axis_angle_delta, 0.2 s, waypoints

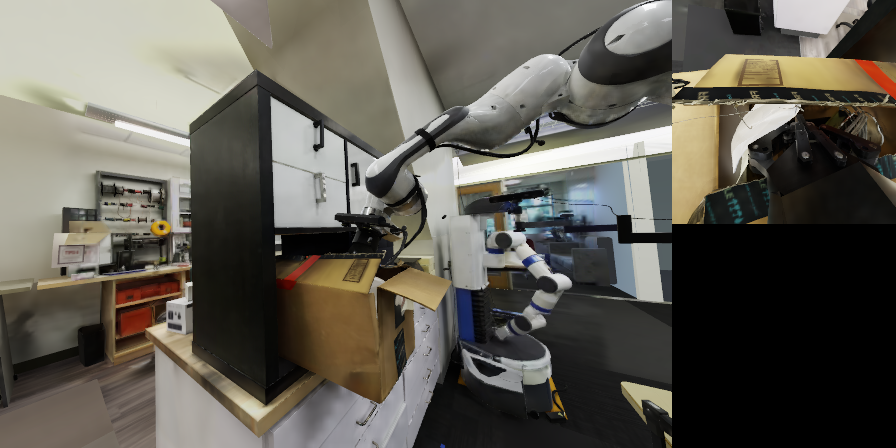R 677 51 230, 18 45 -87, 98 -9 16, 1. Camera 380 524 370, 57 -82 5, -82 -57 -5

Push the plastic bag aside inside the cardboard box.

position: -2.6 0.0 1.7; rotation: -0.88 -0.05 0.47 1.3; gripper: 0.0
